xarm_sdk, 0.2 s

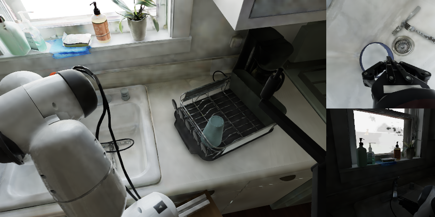R 513 186 -71, 38 -19 -90, -84 -49 -25, 3. Camera -81 -51 835, 57 -25 -78, -40 -92 0
arm.set_servo_cartesian([513.3, 185.6, -70.9, -164.5, -20.2, -65.2])
arm.set_gripper_position(32)

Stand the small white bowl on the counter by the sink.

arm.set_servo_cartesian([512.4, 180.5, -49.5, -161.7, -20.2, -69.2])
arm.set_gripper_position(0)
